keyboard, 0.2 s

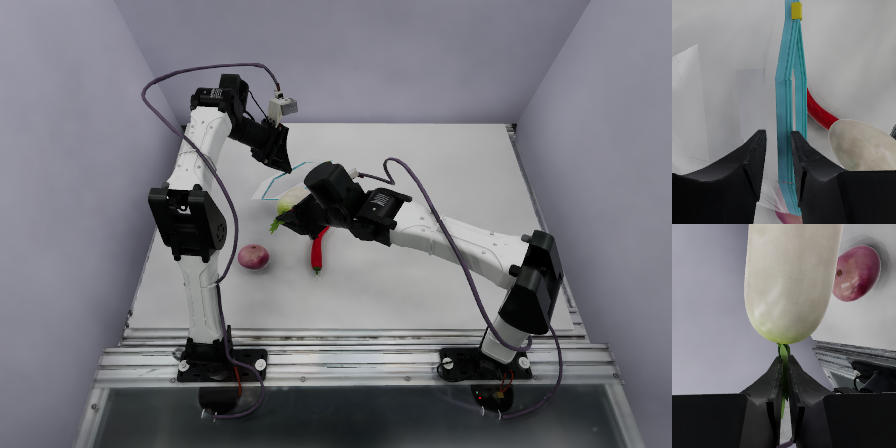R -110 616 376, -62 62 47, 42 78 -47, 5. L -125 663 558, 71 69 15, 54 -39 -74, 22. Camera 856, 0 86 50, 100 0 0

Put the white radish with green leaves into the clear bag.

R> x5 L> x5
